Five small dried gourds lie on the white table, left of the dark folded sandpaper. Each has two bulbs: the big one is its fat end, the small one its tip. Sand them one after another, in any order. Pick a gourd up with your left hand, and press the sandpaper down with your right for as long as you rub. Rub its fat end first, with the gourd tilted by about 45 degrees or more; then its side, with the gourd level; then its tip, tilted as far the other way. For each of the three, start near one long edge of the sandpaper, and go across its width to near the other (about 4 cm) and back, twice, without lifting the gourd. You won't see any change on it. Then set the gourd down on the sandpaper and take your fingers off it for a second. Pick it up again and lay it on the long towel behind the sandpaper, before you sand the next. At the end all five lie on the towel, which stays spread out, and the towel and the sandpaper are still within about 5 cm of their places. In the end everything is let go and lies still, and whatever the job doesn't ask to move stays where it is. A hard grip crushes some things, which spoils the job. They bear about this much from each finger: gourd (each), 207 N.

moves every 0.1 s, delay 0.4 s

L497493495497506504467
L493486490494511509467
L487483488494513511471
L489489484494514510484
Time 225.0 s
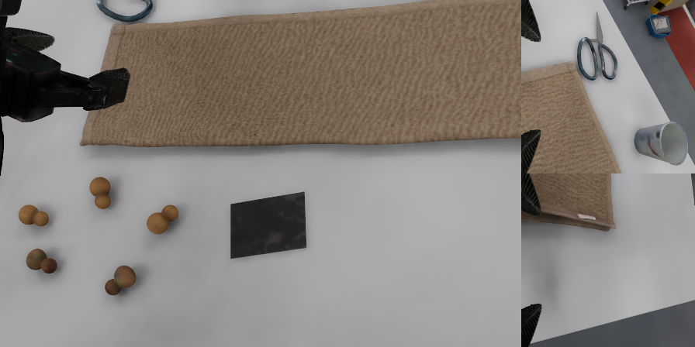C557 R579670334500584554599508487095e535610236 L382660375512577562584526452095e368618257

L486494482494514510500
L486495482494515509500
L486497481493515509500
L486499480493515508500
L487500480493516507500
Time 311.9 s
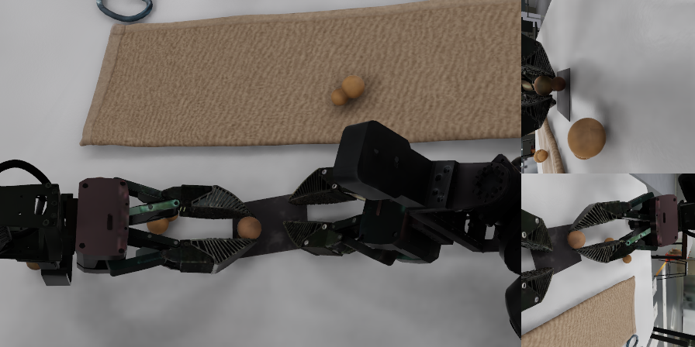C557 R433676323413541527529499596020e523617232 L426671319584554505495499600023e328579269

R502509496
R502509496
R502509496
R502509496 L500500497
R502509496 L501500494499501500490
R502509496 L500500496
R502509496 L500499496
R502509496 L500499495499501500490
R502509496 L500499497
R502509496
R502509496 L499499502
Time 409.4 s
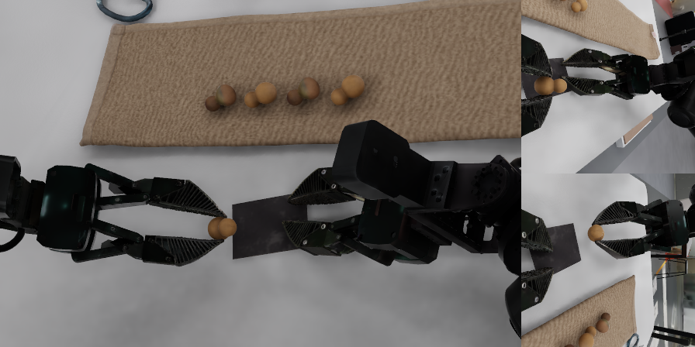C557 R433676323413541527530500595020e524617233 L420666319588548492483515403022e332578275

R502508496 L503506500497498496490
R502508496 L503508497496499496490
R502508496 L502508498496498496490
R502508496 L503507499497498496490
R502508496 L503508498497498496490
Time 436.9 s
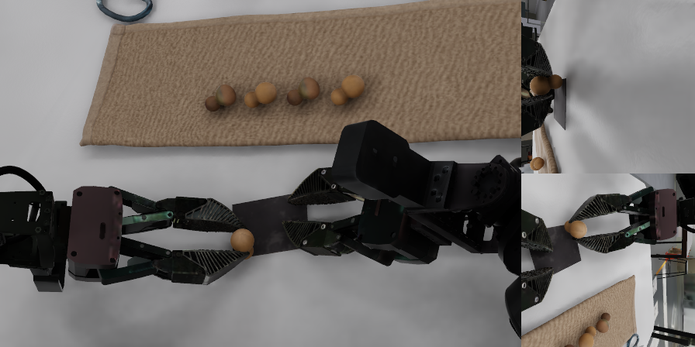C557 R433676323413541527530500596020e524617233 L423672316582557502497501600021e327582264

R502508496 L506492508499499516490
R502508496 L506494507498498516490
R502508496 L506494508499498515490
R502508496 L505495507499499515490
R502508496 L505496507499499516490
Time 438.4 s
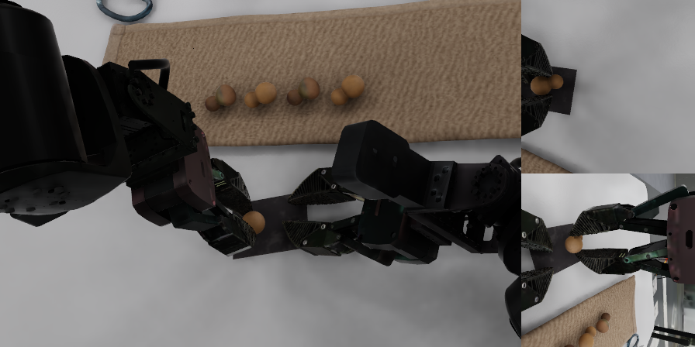C557 R433676323413541527530500596020e524617233 L424673321506600500482501598021e359581293

R502508496 L499498502500500500525e500490504
R502508496 L501498503500500499511e500491504
R502508496 L500497504
R502508496 L500498503
R502508496
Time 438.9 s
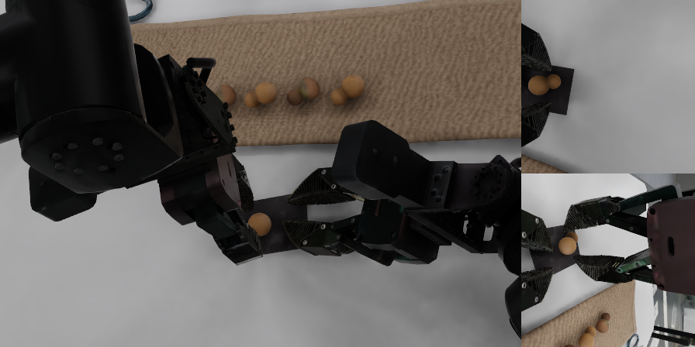C557 R433676323413541527530500596020e524617233 L424675321494600499481500598042e370578298

R502508496
R502508496
R502508496
R502508496
R502508496
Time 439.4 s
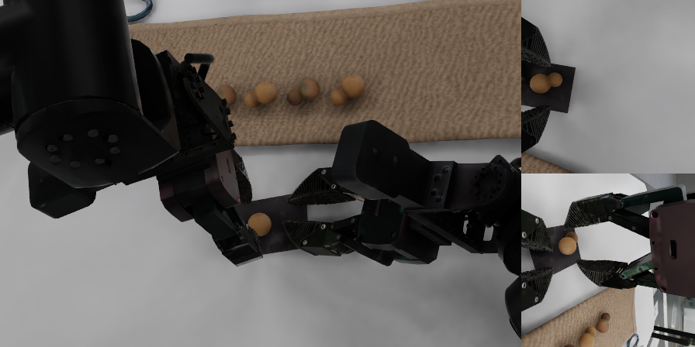C557 R433676323413541527530500596020e524617233 L424674321494600499480500598049e370577299

R502508496
R502508496
R502508496
R502508496
R502508496
R502508496
R502508496
R502508496 L503500499
R502508496 L506500498
R502508496 L505500498500500500460
R502508496 L502500498500500500460e504490505
R502508496 L500500499500500501460e503485506
R502508496 L498499502500500501479
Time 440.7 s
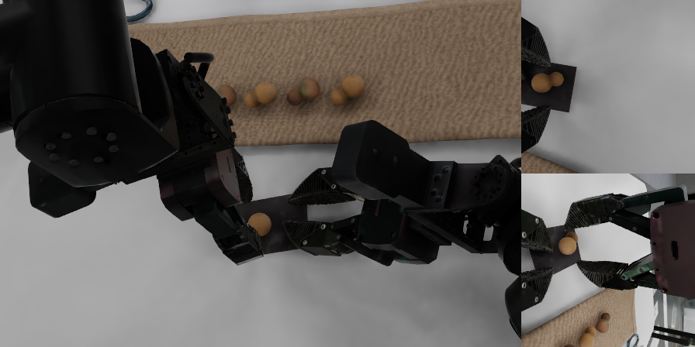C557 R433676323413541527530500596020e524617233 L425674322495600500481499598049e370576299

R502508496 L500500501500500500479
R502508496 L500500500500500500479
R502508496 L498489502501500500490e499480506
R502508496 L497477504502500500490e496471507
R502508496 L490469521504500500490
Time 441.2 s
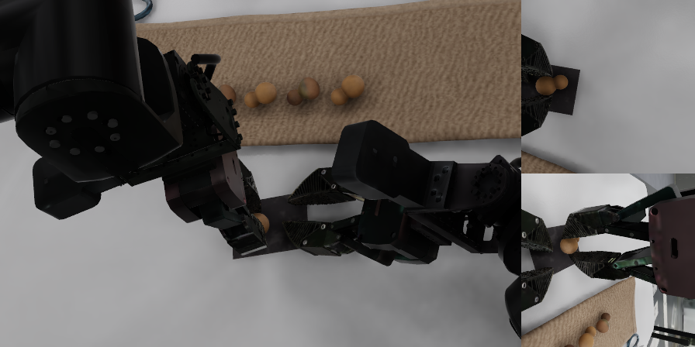C557 R433676323413541527530500596020e524617233 L425674321494600500481499598022e371572301

R502508496 L485470527503500500490
R502508496 L482477532503499500490
R502508496 L484484532503500500490e495466503
R502508496 L485491526e498470502
R502508496 L482493529503499501490
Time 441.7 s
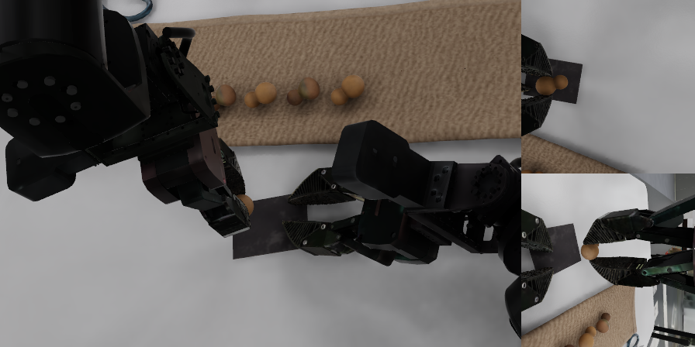C557 R433676323413541527530500596020e524617233 L423665325495600502481497598022e369564302

R502508496 L482497531503499500490
R502508496 L484498527
R502508496 L484501527503500500490
R502508496 L483505530503500500490
R502508496 L483505526e502495501
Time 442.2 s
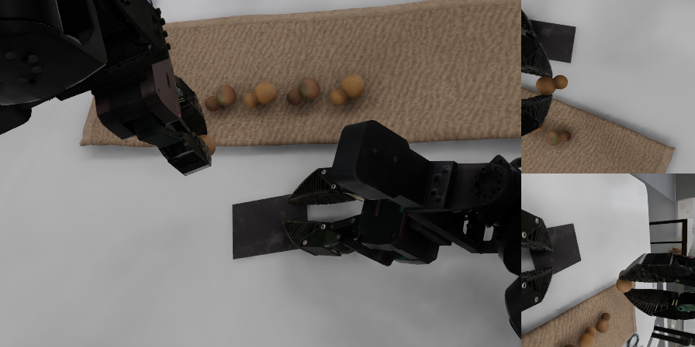C557 R433676323413541527530500596020e524617233 L416659340495600506481494598022e367552303

R502508496 L486509522502499500490
R502508496 L489511521
R502508496 L488513516501500500490
R502508496 L492511513
R502508496 L495506508501500500490
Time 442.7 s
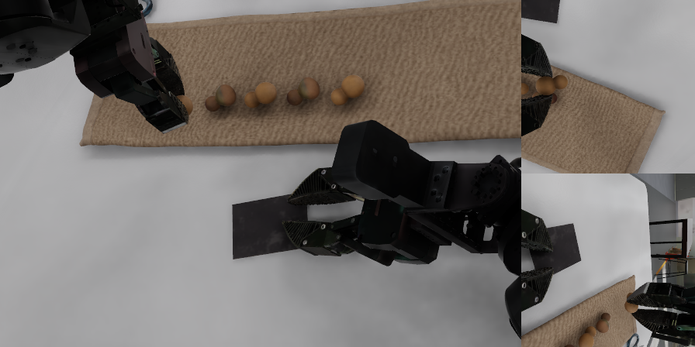C557 R433676323413541527530500596020e524617233 L409661353496600509480490598022e366551303

R502508496 L497506505
R502508496 L498508504502500500490
R502508496 L498509503
R502508496 L499508502
R502508496 L499506504
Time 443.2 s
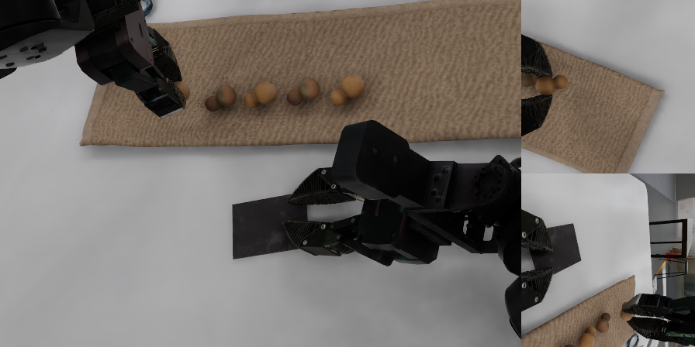C557 R433676323413541527530500596020e524617233 L406666360496599511480489597022e367553303

R502508496 L499507503
R502508496 L498507503
R502508496 L499504502501500500529
R502508496 L499501502501500500529
R502508496 L500500500500500500525
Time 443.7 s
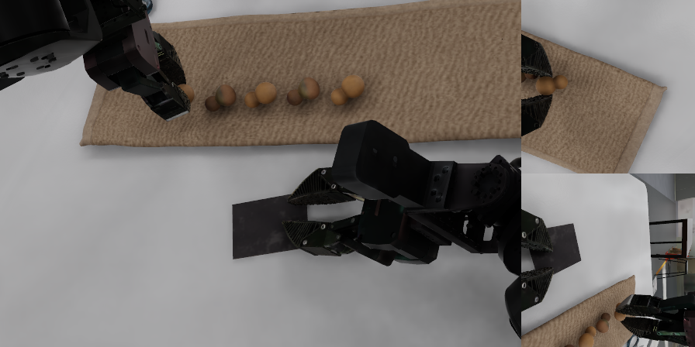C557 R433676323413541527530500596020e524617233 L405670361496599512480487597022e368556303

R502508496 L500500500500500500511
R502508496
R502508496
R502508496
R502508496
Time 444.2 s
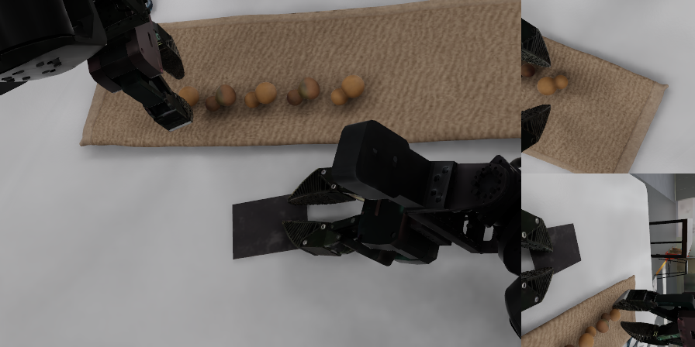C557 R433676323413541527530500596020e524617233 L405671362496599513480486597048e368557303

R502508496
R502508496
R502508496
R502508496
R501502498499500500500 L500487500
R500497500500500500500 L500475500
R504477499 L499460502500499500540
R509457497 L499453501500499500540
R517448497501500500540 L501452502501500500537
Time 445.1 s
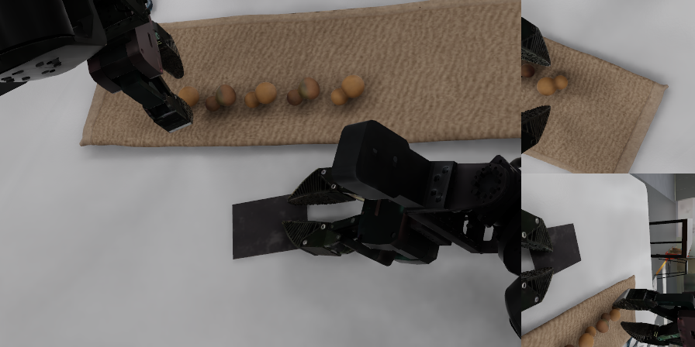C557 R433676323413541527530500596020e524617233 L405671361496599513481486597049e368556303

R524451494501500500540 L500456501501500500519
R516473495500500500540 L500475501500500499508
R506493498500500500540 L499492501
R499502497499500500538 L498501499
R499501498500500500527
